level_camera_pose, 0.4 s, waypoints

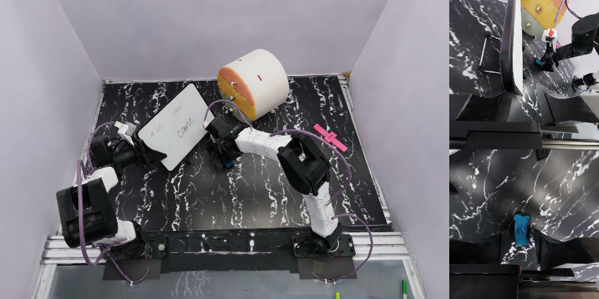R -8 937 507, -22 92 32, 81 -1 59, 58. L -242 846 489, 74 24 62, 63 -56 -53, 54. Camera 955, -1 86 51, 100 1 0
R498734377478592532581499559058 L439711372574524562563444447054

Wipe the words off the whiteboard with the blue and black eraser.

R498734377477592532581500559057 L439714373572527564566444450053
